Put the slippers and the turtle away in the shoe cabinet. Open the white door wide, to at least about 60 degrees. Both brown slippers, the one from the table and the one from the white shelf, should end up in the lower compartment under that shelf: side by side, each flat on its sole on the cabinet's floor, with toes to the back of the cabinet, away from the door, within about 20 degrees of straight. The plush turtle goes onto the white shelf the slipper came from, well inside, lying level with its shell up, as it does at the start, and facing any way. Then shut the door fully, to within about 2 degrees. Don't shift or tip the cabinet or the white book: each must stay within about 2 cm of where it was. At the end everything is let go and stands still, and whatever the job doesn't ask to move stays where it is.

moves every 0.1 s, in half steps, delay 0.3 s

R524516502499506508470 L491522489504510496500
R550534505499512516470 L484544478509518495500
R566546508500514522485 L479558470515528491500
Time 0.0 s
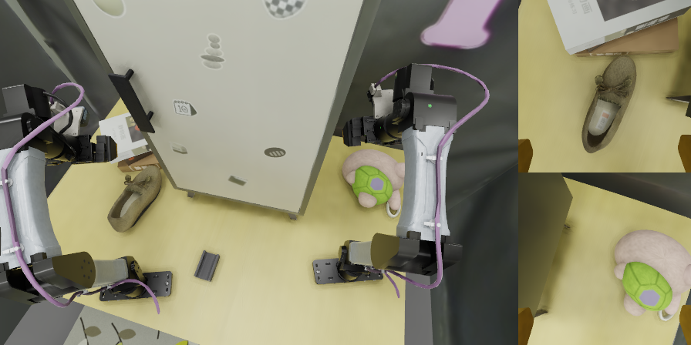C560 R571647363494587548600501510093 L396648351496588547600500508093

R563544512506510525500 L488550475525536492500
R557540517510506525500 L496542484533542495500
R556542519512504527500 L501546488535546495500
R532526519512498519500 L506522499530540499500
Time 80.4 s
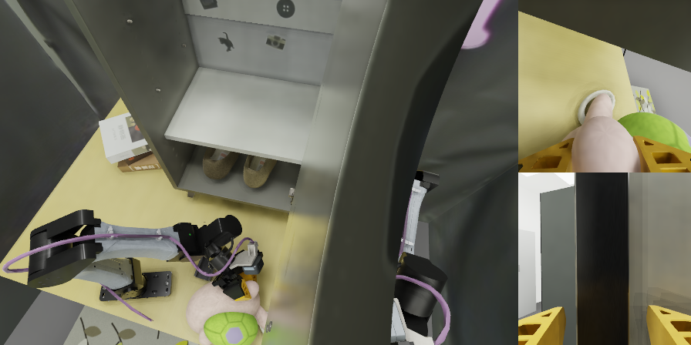C560 R513600250410458489489498599049 L498698275565545439466445424031

L500500500
hold
hold
hold
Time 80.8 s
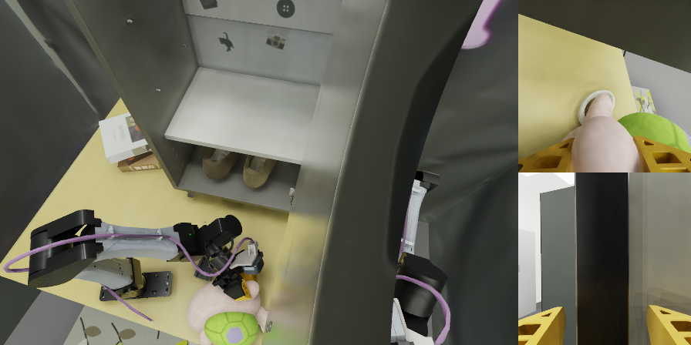C560 R513600250410458489489498599049 L498698275565544439466446424031

L488478499500498502490
L478456500501496506490
L462440500503490512490
L452428501504486516490
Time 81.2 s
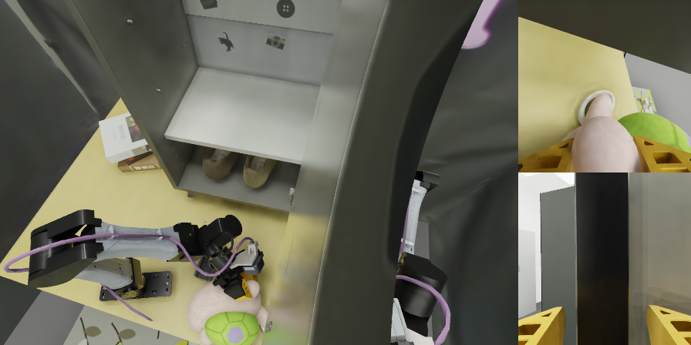C560 R513600250410458489489498599049 L498698275566544439465446423031

L441434511506478523490
L430448518507472531490
L425452531505464533490
L422450541505460533490
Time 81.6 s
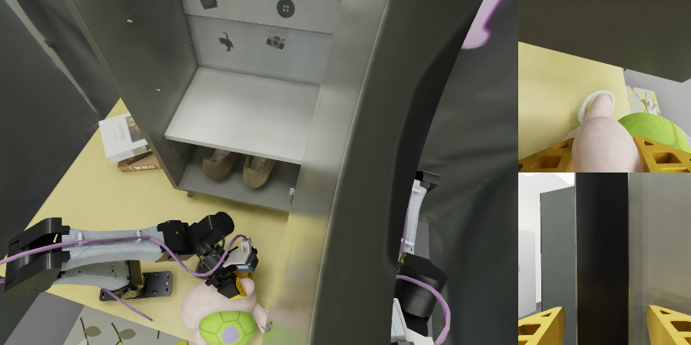C560 R513600250410458489489498599049 L494687276569548445470449419031

L429438554504456526490
L432430556504454522490
L442420559502454516490
L448412559501452510490
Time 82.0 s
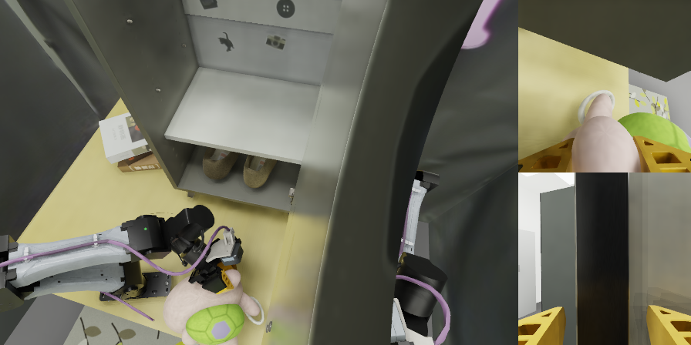C560 R513600250410458489489498599049 L485678281572557460490452413031

L456400564502450504490
L462390567502448500490
L465380569502446498490
L469376571500446496490
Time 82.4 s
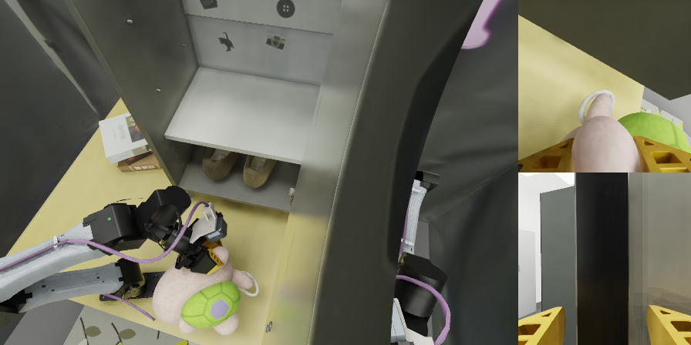C560 R513600250410458489489498599049 L480660294579559484514456411031

L471378574500446496490
L471384576501444494490
L471386578501442494490
L468388579503442492490
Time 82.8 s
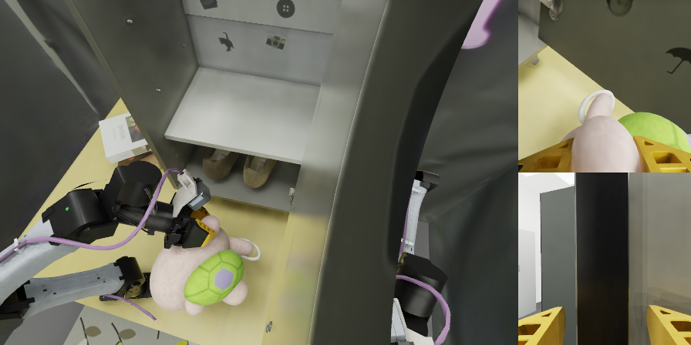C560 R513600250410458489489498599049 L478641304584554504531458415031

L468388583503440492490
L468394587505440492490
L471406594505438492490
L473416598505438492490
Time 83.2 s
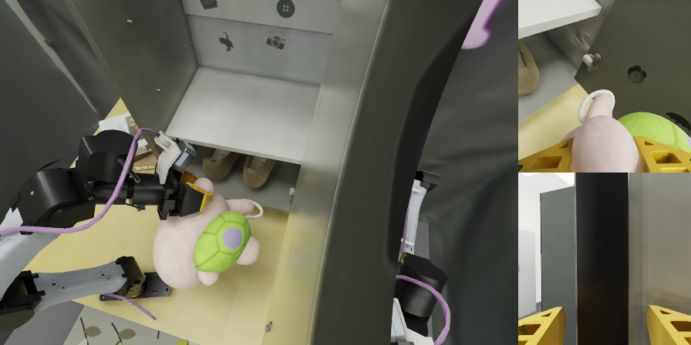C560 R513600250410458489489498599049 L477619318582548530552457426031

L477436598503440494490
L479448596503442494490
L480462585503450494490
L482470585503452494490
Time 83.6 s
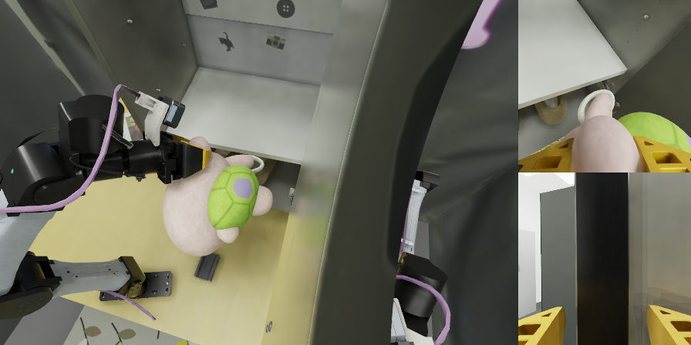C560 R513600250410458489489498599049 L477607333574544552568457440031

L484472589503452492490
L486470589503452490490
L489476591503452488490
L489476593505454486490
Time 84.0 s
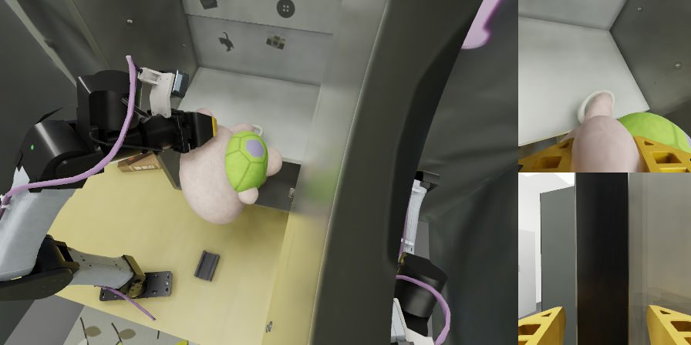C560 R513600250410458489489498599049 L479605346562545565578456456031

L491476598507454485490
L487464573509464485490
L489464573512464483490
L489466577512464481490
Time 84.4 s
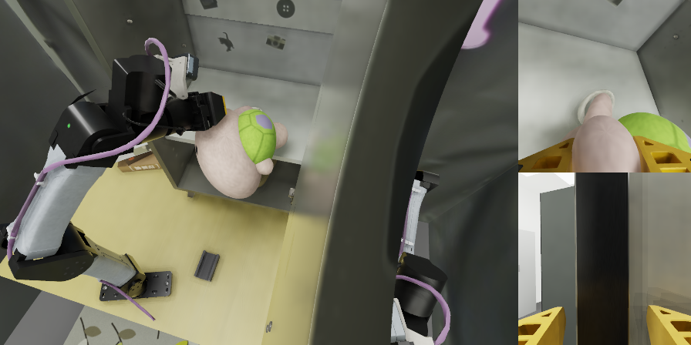C560 R513600250410458489489498599049 L481608358551547572584455471031

L489472591512460479490
L489472577512466481490
L489478571512468483490
L488474563514472483490
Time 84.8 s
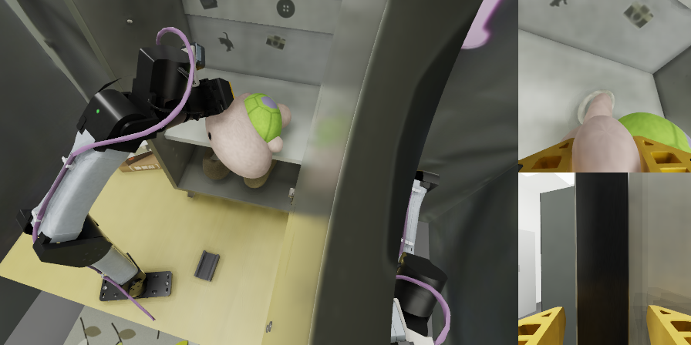C560 R513600250410458489489498599049 L483610370540547579586452484031

L486472561516474483490
L486476559515474485490
L484474545513480489490
L486480539511482491490
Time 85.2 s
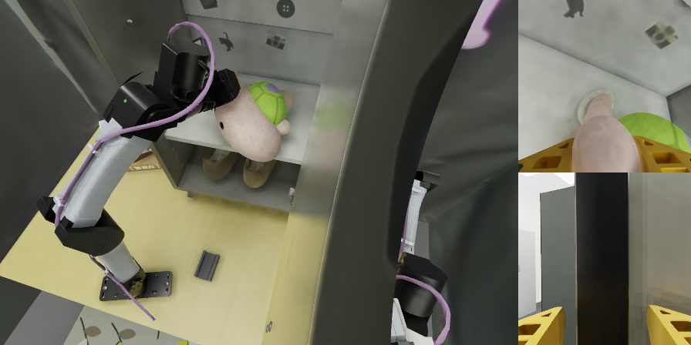C560 R513600250410458489489498599049 L484613378535546582586449491031

L485482535511486493490
L485484535511486495490
L483488533511486495490
L485492533510488497490
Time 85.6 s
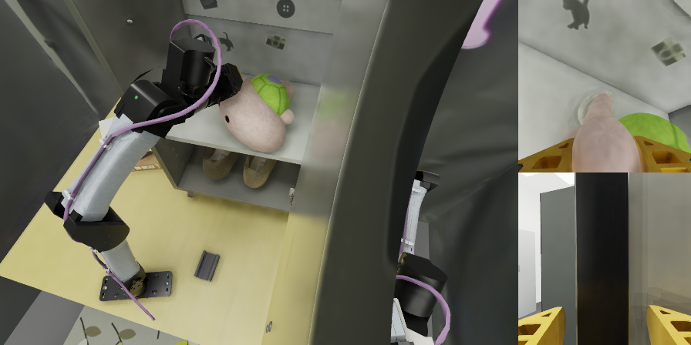C560 R513600250410458489489498599049 L485614382533544584584447494031

L487494533508488497490
L485498531508488499490
L487500529508488499490
L486500525506490501490
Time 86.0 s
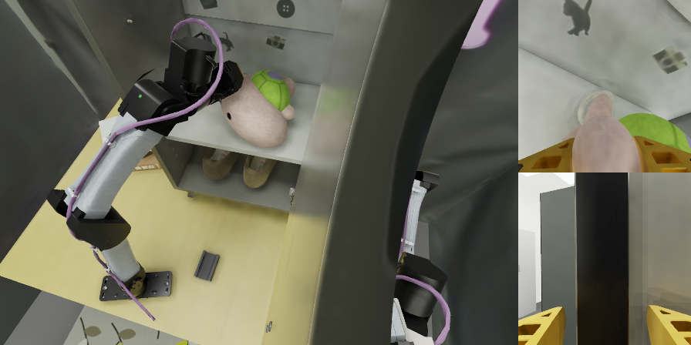C560 R513600250410458489489498599049 L485614384532542585583445495031

L484498521506490501490
L482500518506490503490
L482500518506490503490
L482498518504490502490
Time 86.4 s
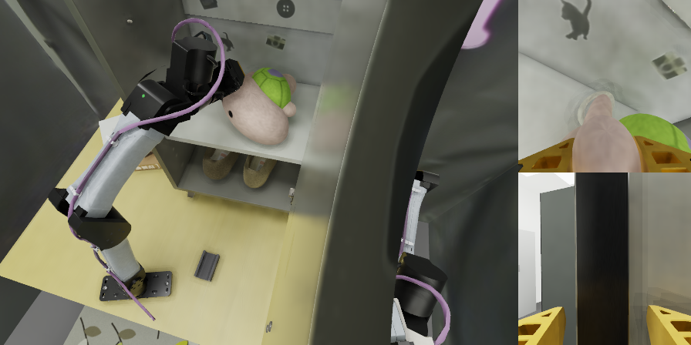C560 R513600250410458489489498599049 L485614386533540585583444495031

L481500514504490504490
L485500511502492504533
L491500505502496504533
L498502502500500502527
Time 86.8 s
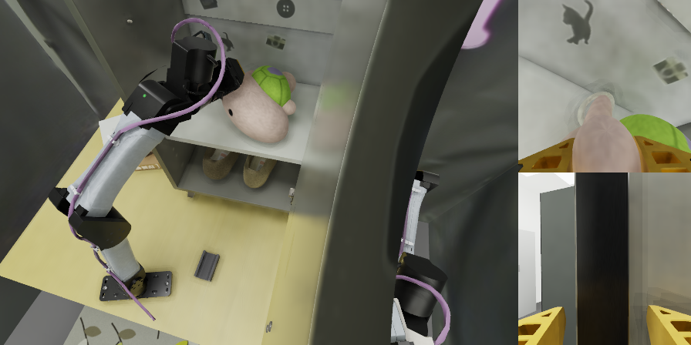C560 R513600250410458489489498599049 L484614388530539587583444497033

hold
L504502498
L504502498
L504502498
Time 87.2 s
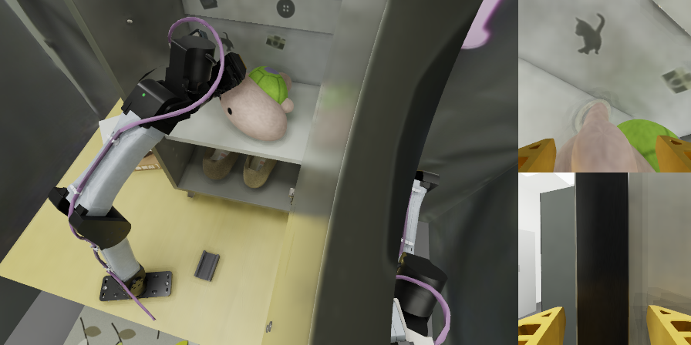C560 R513600250410458489489498599049 L482614388527539588583445498063

L504500498
L506502499
L506500497
L504498496
L502496496
L502496496
L500496496
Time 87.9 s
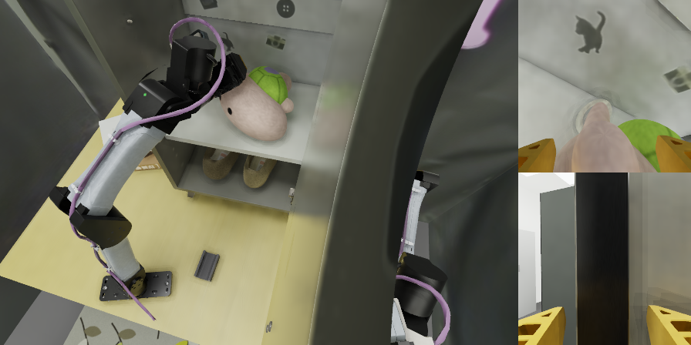C560 R513600250410458489489498599049 L483614389528539588584445498063

L498496496
L498496498
L498496498
L498496498
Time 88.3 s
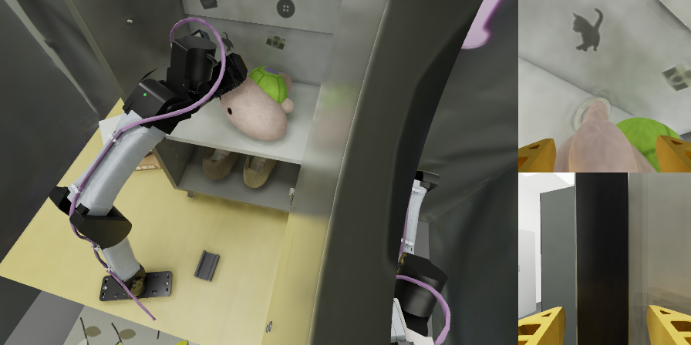C560 R513600250410458489489498599049 L483614388529539587583445498063

hold
hold
hold
L490488481
L481476464
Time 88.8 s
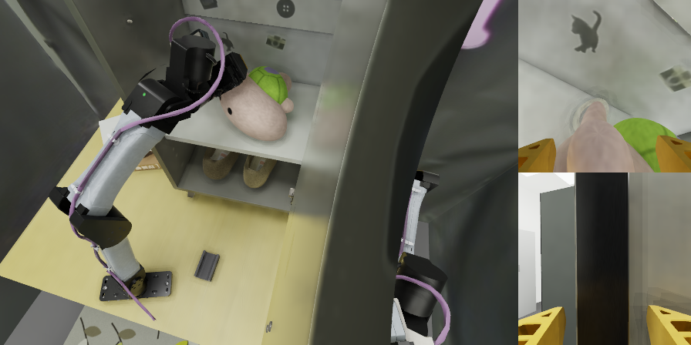C560 R513600250410458489489498599049 L483614388529539587583445497063

L475464441
L465450420
L463442400504496500500
L458438392506494499500
L457448404504492498500
L454466411502490500500
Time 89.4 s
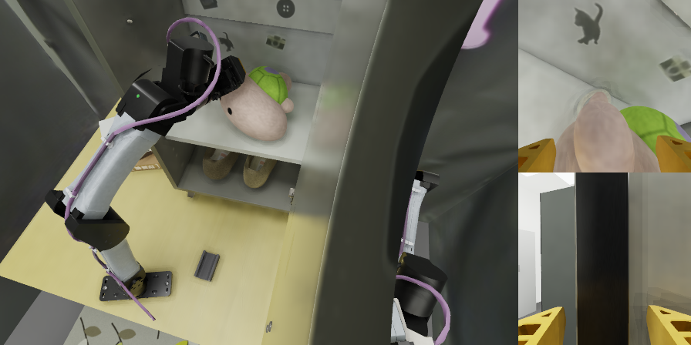C560 R513600250410458489489498599049 L482610379530540586584446496063

L454482415500488504500
L456488410500488504500
L444492410500488504500
L432496415500488504500
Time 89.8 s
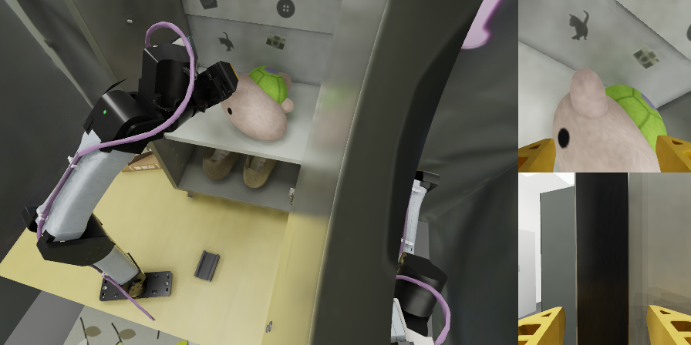C560 R513600250410458489489498599049 L479602364532537587583445493063

L425498421499486506500
L418498428498486504500
L412502435498486504500
L407508443497486506500
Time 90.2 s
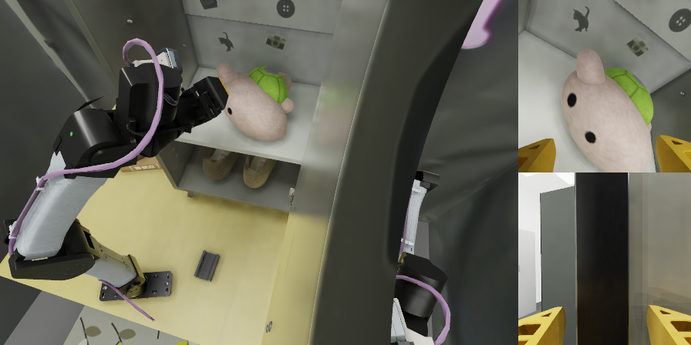C560 R513600250410458489489498599049 L473599350532536588582444493063

L400510452497486506500
L397510462496486504500
L394514472496486504500
L393518480494484503500
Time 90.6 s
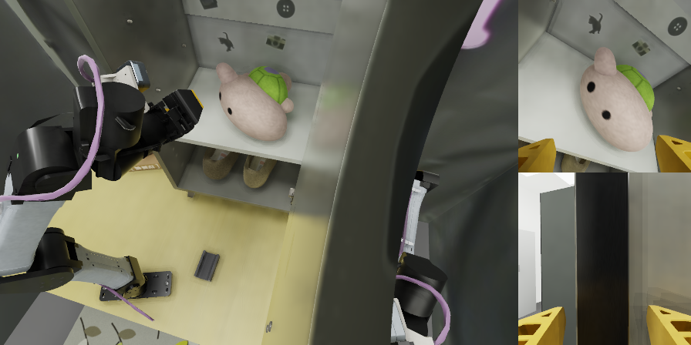C560 R513600250410458489489498599049 L461596341531535588582442494063

L397520484491484505500
L407520485491488505500
L413522488491490505500
L413520488492490503500
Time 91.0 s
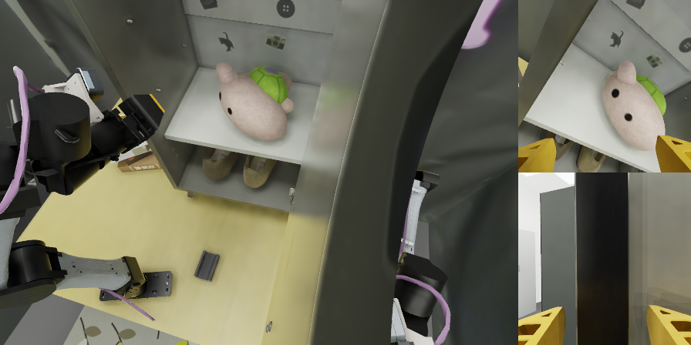C560 R513600250410458489489498599049 L446595339524534591580440501063

L433520488492494503500
L444520495492494503500
L449522507492494503500
L449518529492492501500
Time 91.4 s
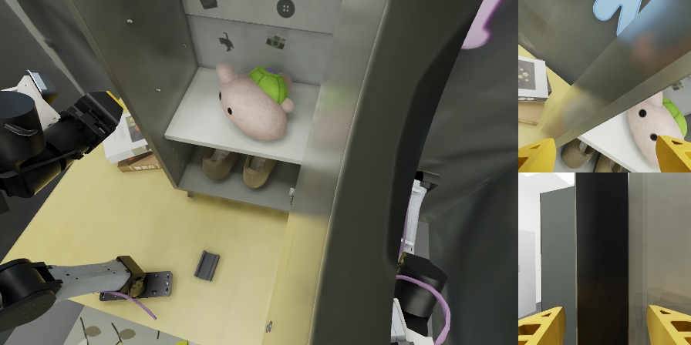C560 R513600250410458489489498599049 L428594338512535593578438513063

L464516543494496499500
L490508541498506500500
L505504549500510498500
L509502553502510498500
